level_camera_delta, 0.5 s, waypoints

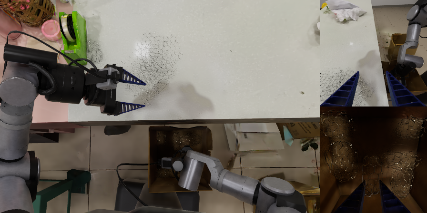R 121 1108 -46, -4 100 7, -3 -8 100, 30. L -42 634 137, 91 42 -3, -4 0 -100, 57. Camera 804, 1 99 16, 100 -1 0

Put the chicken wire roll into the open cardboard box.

R501516498500500500494 L500500500500500500501
